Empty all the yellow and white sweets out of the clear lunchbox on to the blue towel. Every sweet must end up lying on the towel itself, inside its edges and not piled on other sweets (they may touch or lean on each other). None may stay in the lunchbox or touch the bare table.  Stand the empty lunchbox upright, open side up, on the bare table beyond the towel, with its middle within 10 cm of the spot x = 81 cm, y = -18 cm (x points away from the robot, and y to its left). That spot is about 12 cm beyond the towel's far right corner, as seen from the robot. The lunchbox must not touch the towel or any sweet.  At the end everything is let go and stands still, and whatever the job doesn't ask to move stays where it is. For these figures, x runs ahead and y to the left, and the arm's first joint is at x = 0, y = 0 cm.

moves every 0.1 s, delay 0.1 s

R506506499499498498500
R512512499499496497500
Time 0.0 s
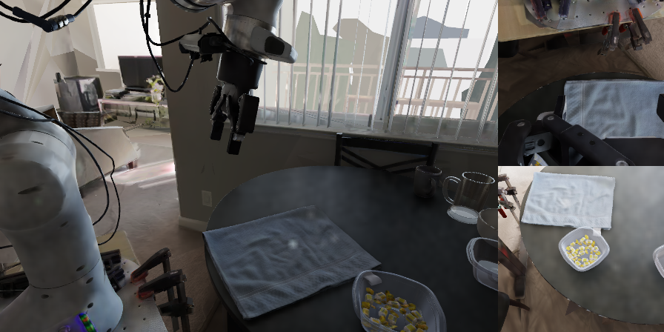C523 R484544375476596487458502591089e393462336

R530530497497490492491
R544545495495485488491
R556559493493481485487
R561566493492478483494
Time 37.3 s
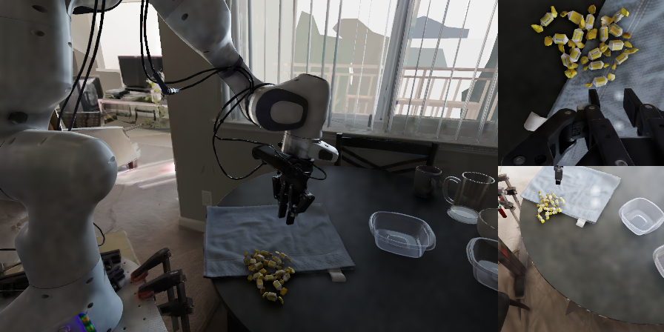C523 R522603401487599490454503589030e438467380

R476536439503549490500
R470540435505556489500
R470542440505553490500
R474542446505549491500
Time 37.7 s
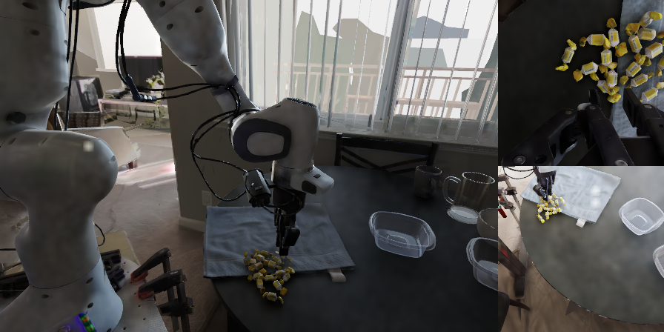C523 R515615382495600496503504600030e438466377

R485536464503534494500
R495531477501521496500
R503520488499510498500
R506513493498504498500
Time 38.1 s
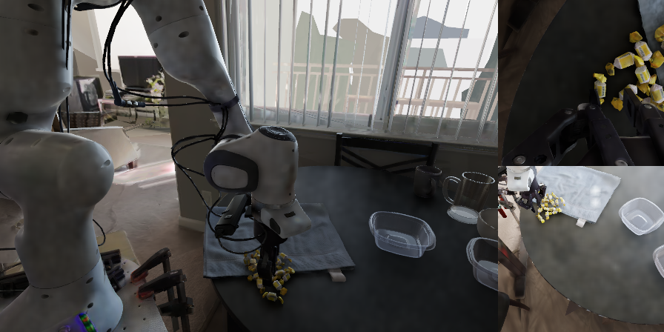C523 R509623374499600501532500595030e440467377

R508508494
R509505496e507505507
R509504496e507505505
R508503495
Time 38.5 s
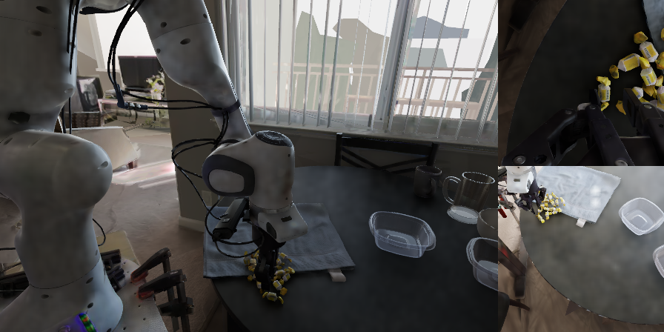C523 R509625374500600500533500594030e442468379

R507502496
R506502497
R503502499
R501502500
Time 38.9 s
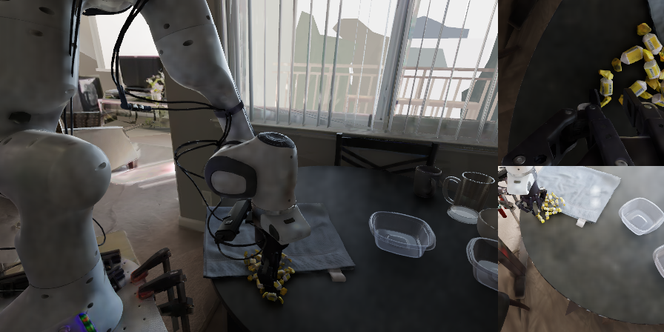C523 R511625373501600499533501594030e443469379

hold
hold
hold
hold
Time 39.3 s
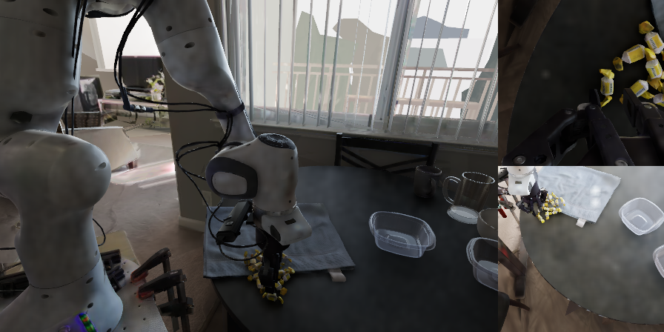C523 R511626373501600499533501594030e444469380

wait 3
R499499501
R499499501
R499499501
R499499501
R499499501
R499499501
R499499501
R499499501
R499502502
R498505502
R498508502
R500507501
R501508500
R502510499
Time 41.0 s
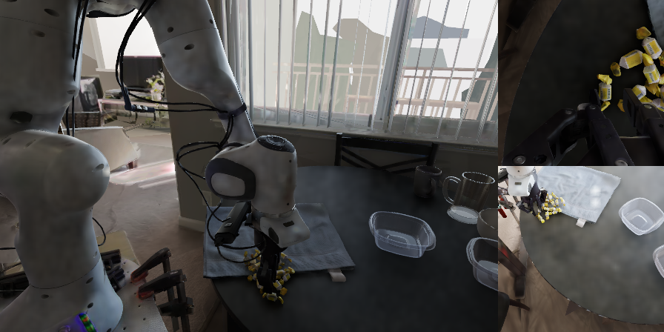C523 R510627374500600501533499594030e444470380

R502513498
R503512496
R504513494497499499500
R504514494496499499500
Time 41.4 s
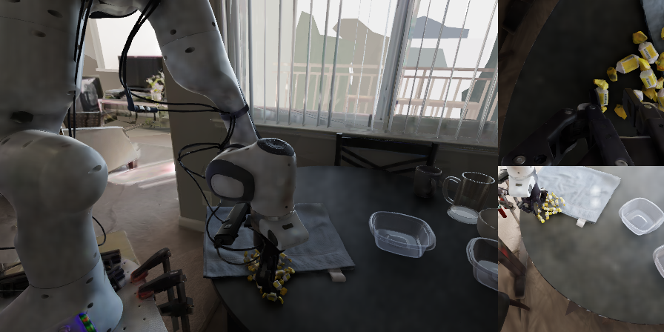C523 R510628375499600503533498594030e446470380

R504515494496500499500
R504514493496500499500
R505515493496500499500
R505515493496500498500
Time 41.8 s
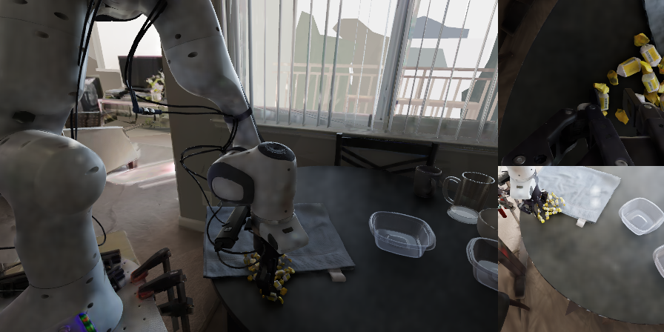C523 R509630375499600503533498594030e447472382

R505516492496500498500
R505514492495499498500
R505511492495499498500
R505509492495500498500
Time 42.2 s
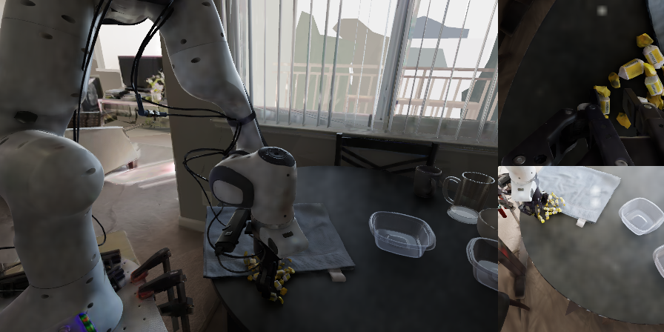C523 R510633375499600503532498595030e449473383

R504508493496500498500
R504507492496500498500
R504507492496500498500
R503506493496500499500
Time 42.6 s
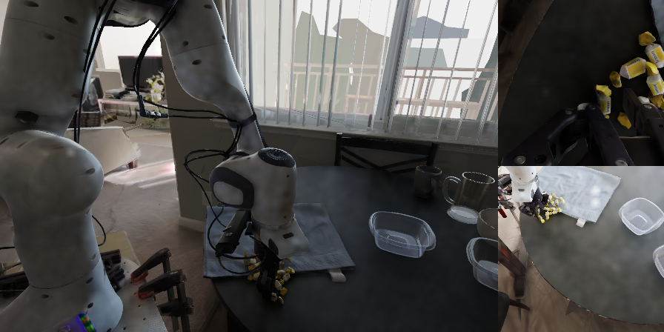C523 R510633375500600502533498595030e450474384

R502505496
R501503498
hold
hold
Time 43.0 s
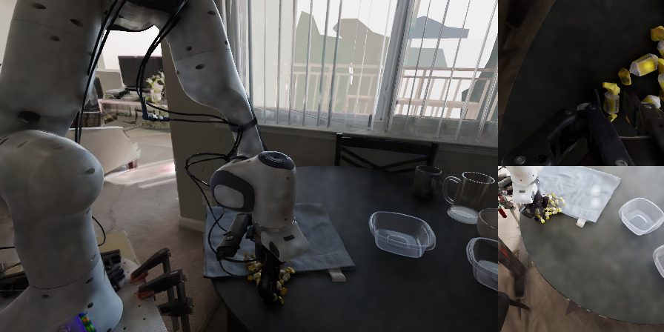C523 R511635373500600499532501595030e451475385

R499498502
R499498502
R499498502
R499498501
R499498501
R499498500
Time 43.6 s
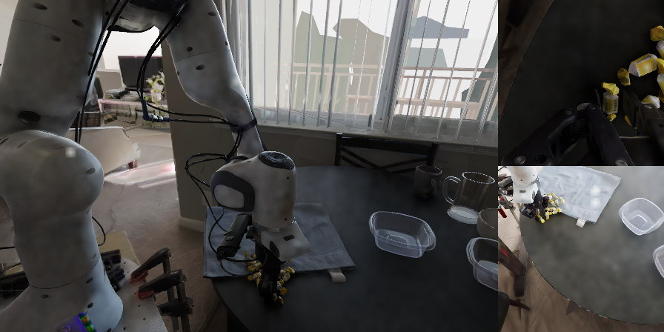C523 R511635374500600499532501595030e451476386

R499498499
R499498499
R499498499
R499498499
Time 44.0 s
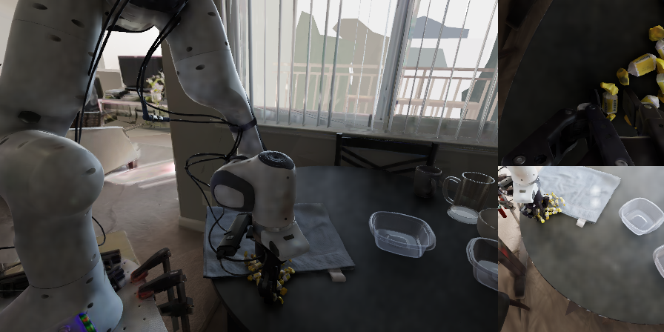C523 R511635373500600499533501594030e451476386

R499498500
R498499500
R498499501
R498499500
R498499500
R498499500500499500470
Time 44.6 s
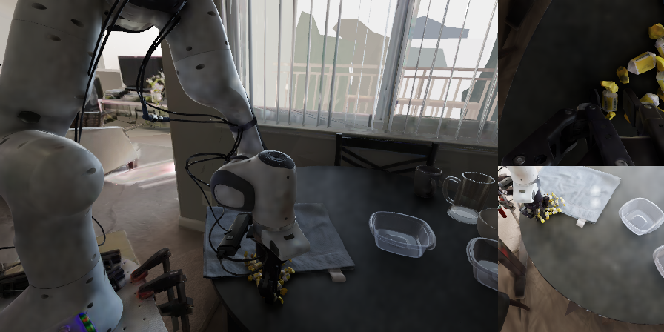C523 R511635373500600499533501594028e451475386

R498500500500499500470
R499500500500500500474
R499500500500500500484
R500500500500500500487
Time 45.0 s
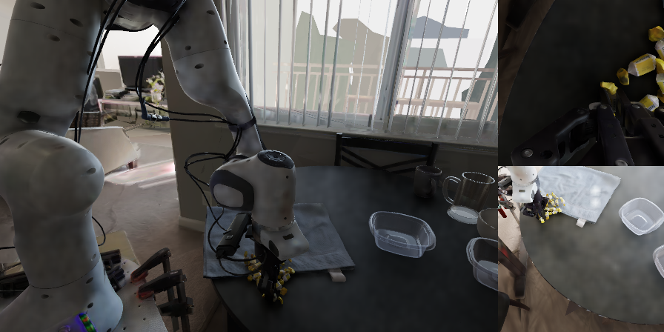C523 R510634373500600499533501594013e450475385

R500500500500500500487
R500500500500500500487
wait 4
R500493500
R500485500
R496468506500498500490
R491453514501497500490
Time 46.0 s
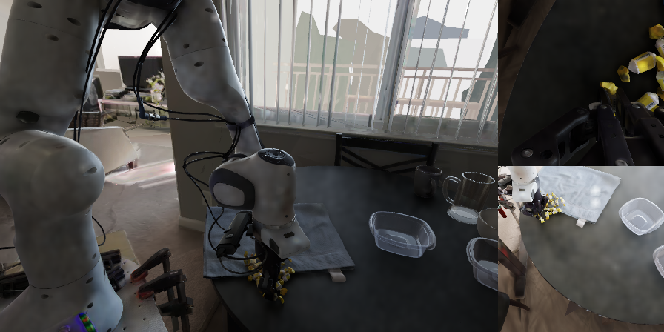C523 R512632373501600497532502595013e447473383

R474460537503493501490
R458473557504490502490
R448488568504487503490
R447496569502485503490
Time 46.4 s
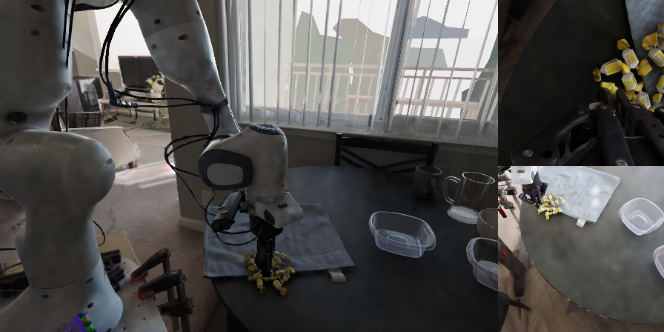C523 R504622386501600499522501598013e437466378

R453499566501484502490
R458500564500484500490
R461502562500485500490
R463504561500485499490
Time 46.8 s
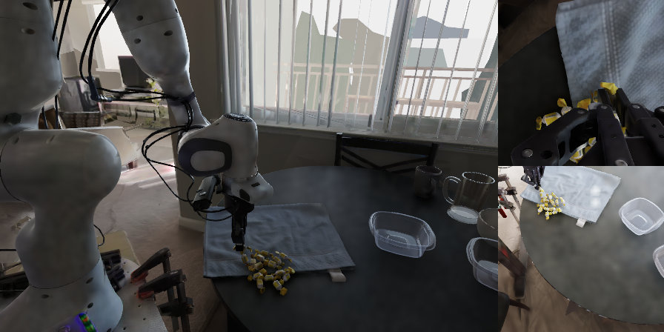C523 R487622409499600500502501600013e429465379

R476517544500489499490
R490529530500494499490
R503533513
R512533502498499499490
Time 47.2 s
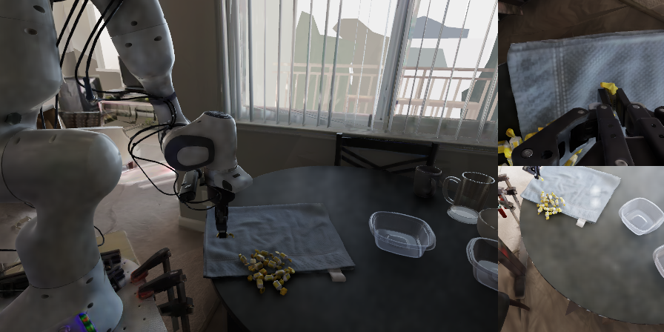C523 R479626419499600502496498600013e427466383

R515525499497499499490
R513518500
R511511503e509510514
R509509504e508508510
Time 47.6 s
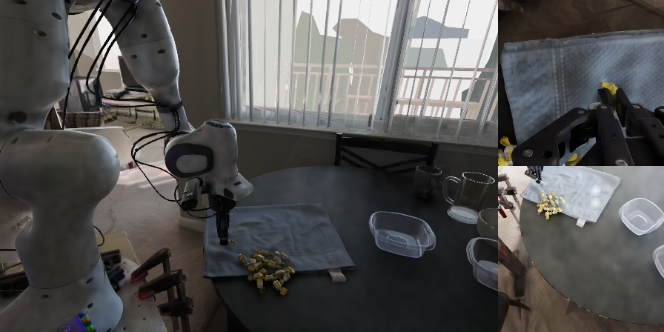C523 R480630417500600499495501600013e429469389

R508507503
R508507501
R507506501
R505506500
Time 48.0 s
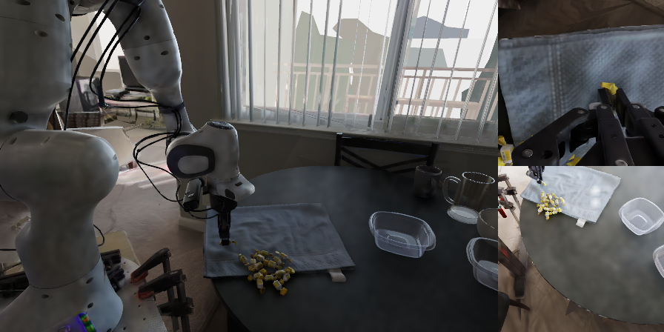C523 R482631418500600499495501600013e430470391

R502504500
R500502501
R499500501
hold
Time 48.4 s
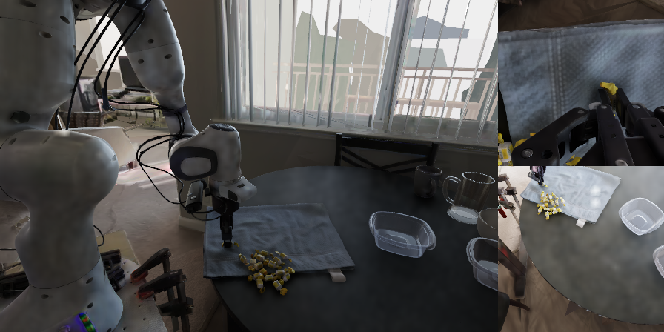C523 R483632418500600498494502600013e431471392

R498498500
R498499500
R498499500
R498499500
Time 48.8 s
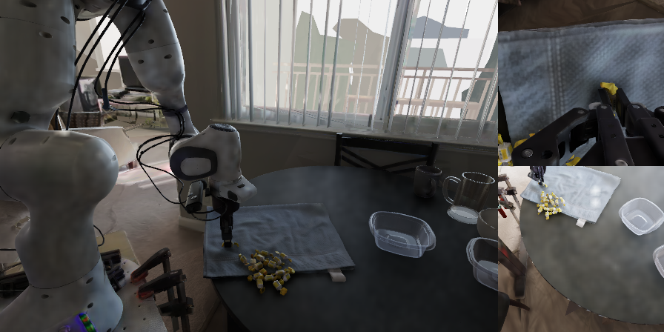C523 R483632418500600499495501600013e431471392

R499498500
hold
hold
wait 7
R499500498
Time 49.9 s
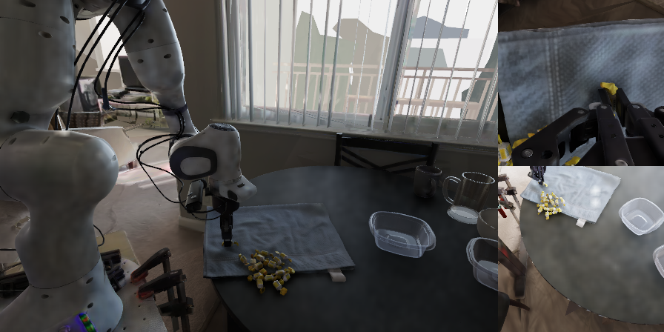C523 R483632419500600499495501600013e431471392

R498500498
R498500498
R498500499
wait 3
R500500500500500500514
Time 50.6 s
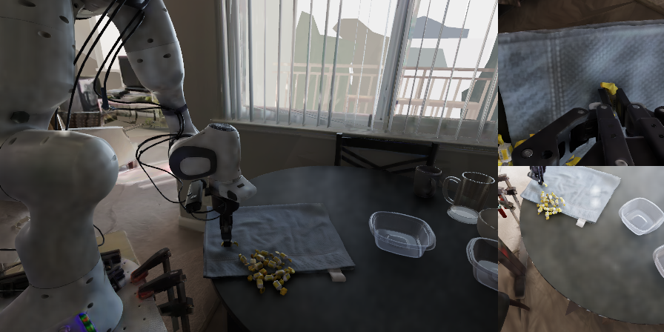C523 R482632418500600499495501600013e430471392

R500500500500500500514
R500500500500500500514
R500500500500500500505
hold
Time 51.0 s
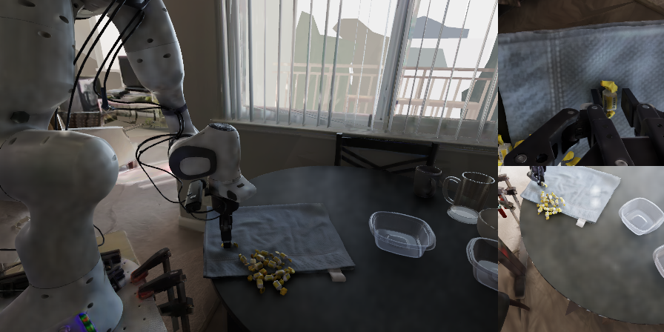C523 R482632418500600499495501600027e430471391

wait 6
R500492500
R500483500
R504469492500489500500
R507459484501479501500
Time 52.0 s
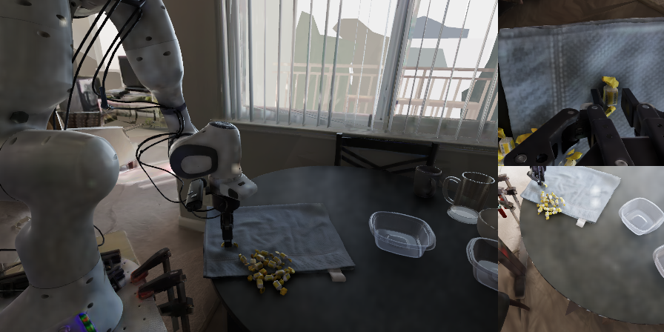C523 R484629417501600498490502600027e430469388

R512466472501465502500
R515477464502456503500
R518488460502448503500
R524494457502444502500
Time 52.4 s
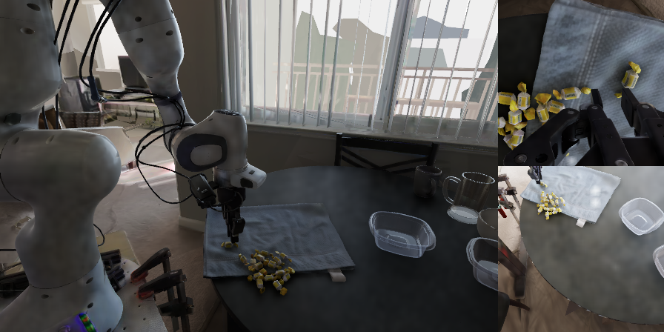C523 R488621408500600498452502588027e431464376

R528497457501442501500
R530498458501441500500
R530498459501440500500
R530498460501440500500
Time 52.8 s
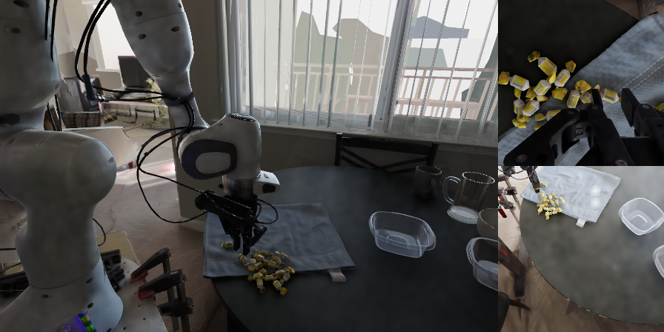C523 R495621394500600499412500547027e435463370

R528503463501444500500
R527507467501449500500
R521513479501464500500
R518519488500477499500
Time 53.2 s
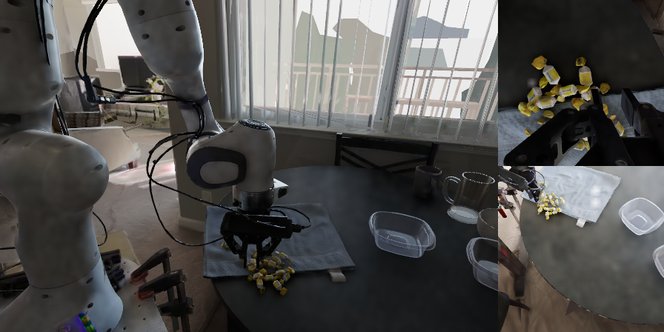C523 R500621382499600500400499496027e438463368

R515518496499488499500
R514515500498494498500
R515511501498497497500
R515508501498499497500
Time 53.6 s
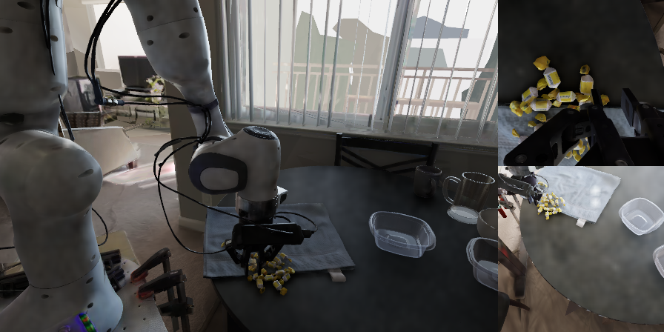C523 R500624381497600501401497486027e441464369

R515506500499500497500
R515506499499500497500
R513505499
R508505499
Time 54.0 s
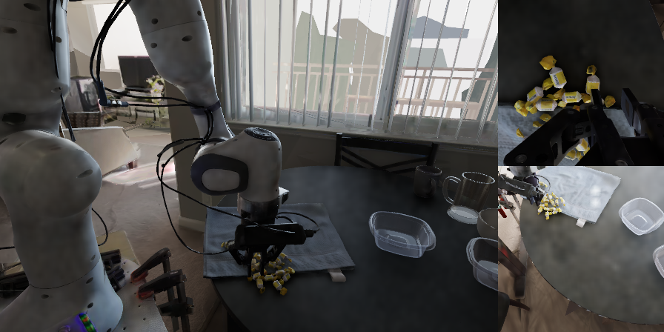C523 R503625381499600500401499486027e442466371

R504503500
hold
hold
R499498501
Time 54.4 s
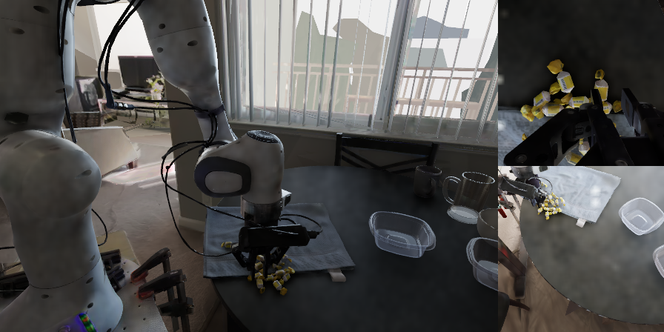C523 R504626381500600499401500485027e444467373

R499498501
R499498500
R499498500
R499498500
R499498501
R499498501
R499498500
R499498501
R499498500
R499498500
R498499500
R498500499
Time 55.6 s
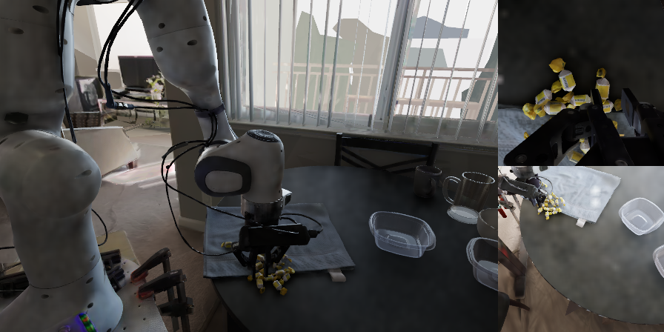C523 R505626382500600499401500486027e443466373

R497500499
R497500498
R498500499
hold
hold
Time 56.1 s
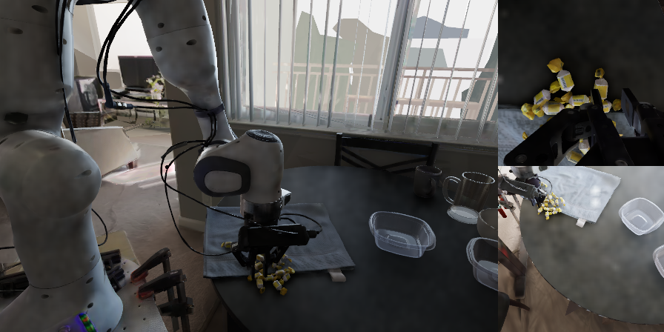C523 R504626381500600500401500486027e443466373

hold
R500503499
R500506499
R501509499
R501509500
R502512500
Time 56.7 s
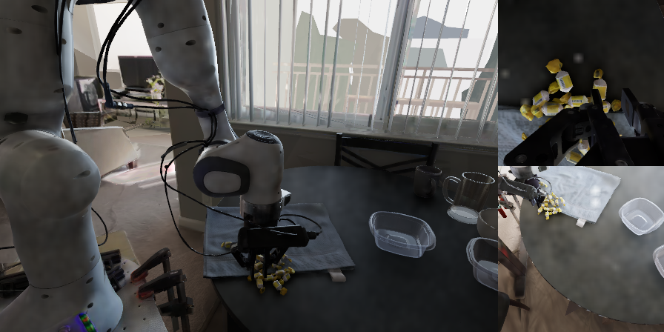C523 R504626381500600501401500486027e444466372

R503514499
R504516499
R505515499
R506516499
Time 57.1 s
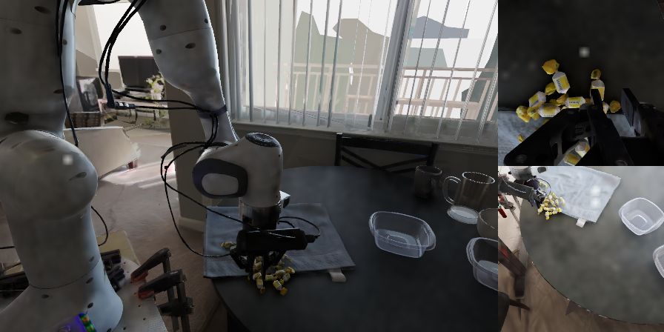C523 R503628381499600501401500486027e445467373

R507517500
R507518501
R508517501
R507517501
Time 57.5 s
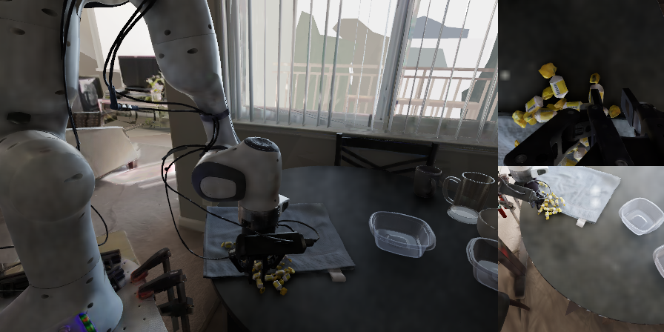C523 R503630381500600501401500486027e447468374

R507518501
R507519502
R507517502
R507515502
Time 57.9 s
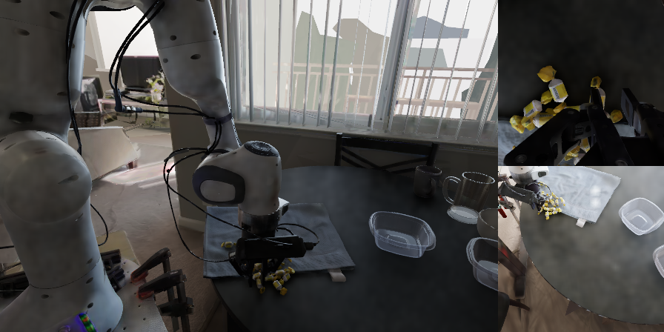C523 R503632380500600501401500486027e449470375

R507512502
R507511502
R506510502
R506510502
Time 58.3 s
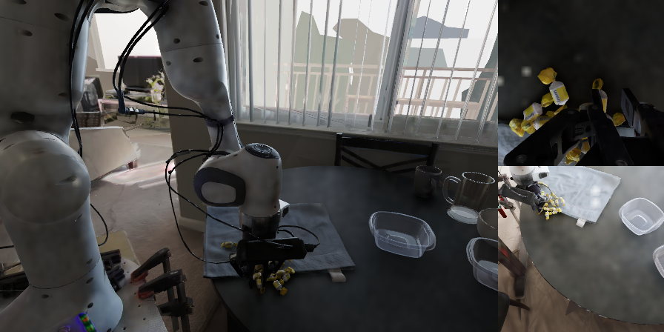C523 R503633381500600501401500486027e450471376

R505509502
R503507501
R501505500
R501501500
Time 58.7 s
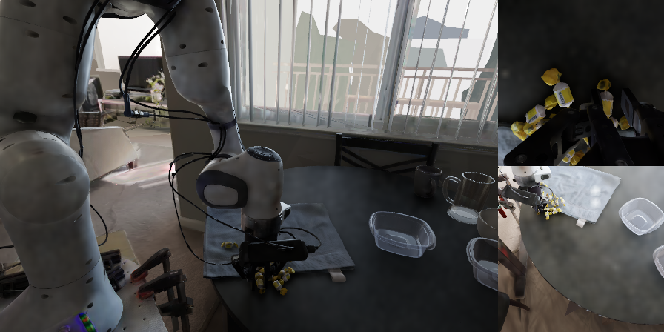C523 R504636381500600499401500485027e452472378

hold
R500500500
hold
R500499500
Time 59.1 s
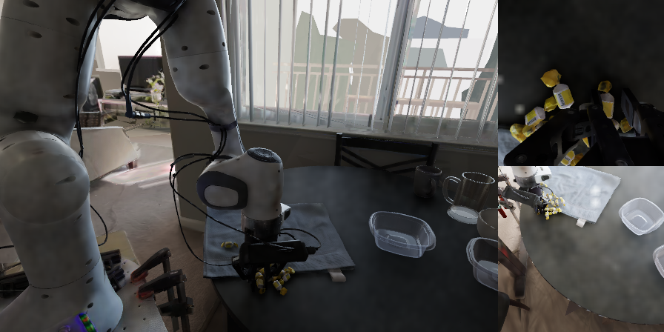C523 R504636381500600499401500485027e452473378

R499498500
R499497500
R499496500
R499495500
R498494499
R498493499
R498493499
R498493499500500500473
R498493499500500500473
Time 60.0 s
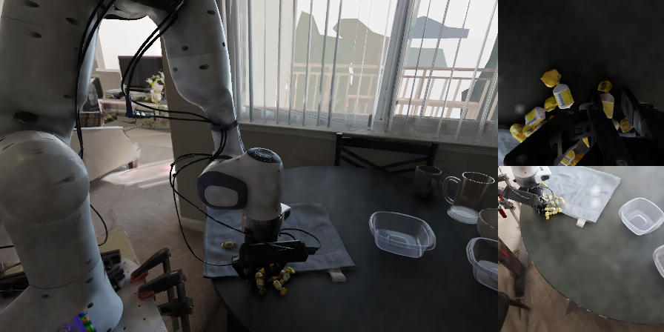C523 R505636381500600499401500486019e452472378

R498487499500500500477
R497480501500500500486
R494462506501502501486
R489447511502504502486
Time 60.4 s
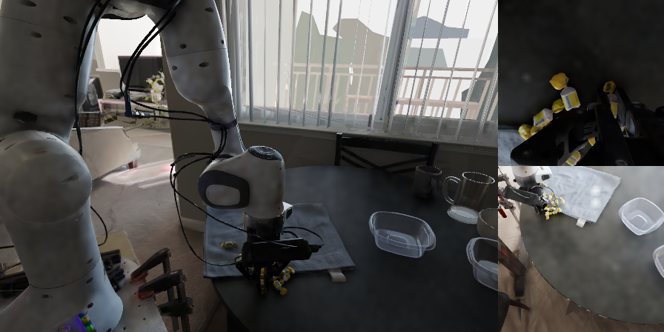C523 R507633380502600497401501485014e449471377

R479452532503512502490
R469462553504520502490
R462479568504526503490
R462491572502528503490
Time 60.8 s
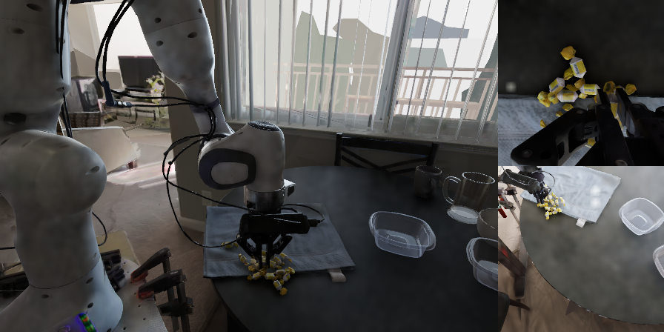C523 R504621394503600500400503502014e438465374

R466497570501530503490
R472499569500531503490
R477504567499530503490
R480509565499530503490
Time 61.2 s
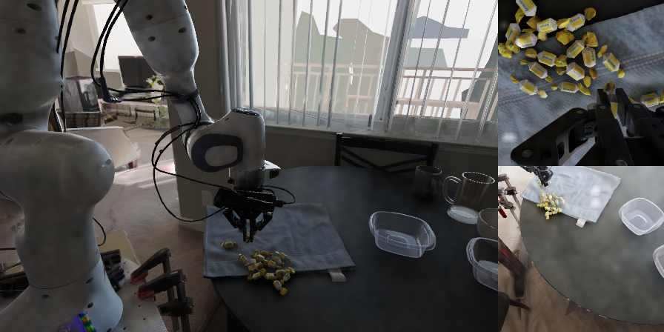C523 R497619413502600501404502527014e434465378

R486523546498522503490
R491535529498515502490
R496537511497509502490
R501532503497506501490
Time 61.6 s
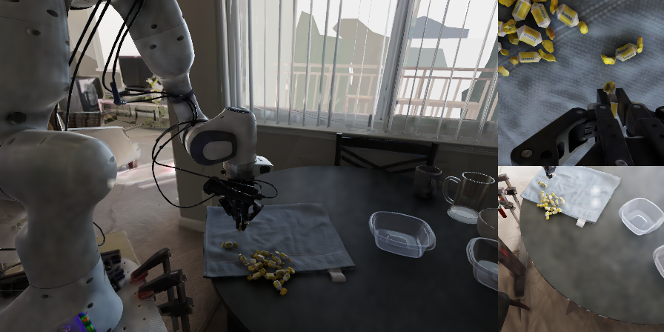C523 R492625425500600501410500543014e433469386

R504522500498503501490e514513517
R504512501e511507507
R503505502
R502502502
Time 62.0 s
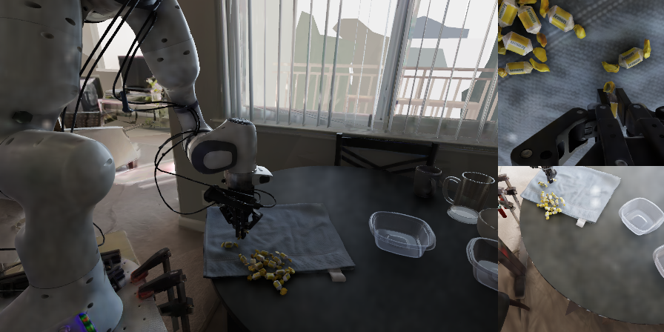C523 R493630425500600499411500545014e436473392

R501501502
R500501502
hold
hold
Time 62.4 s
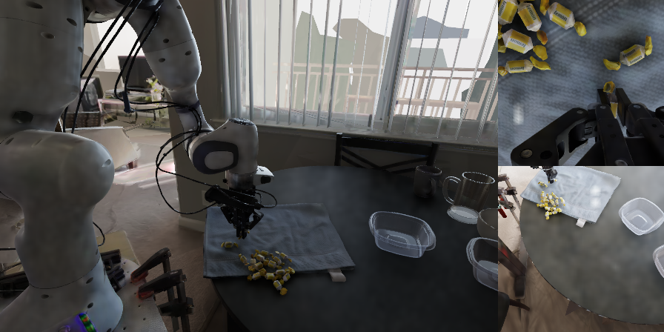C523 R493630425500600500411500545014e436473391

hold
hold
hold
R500505499
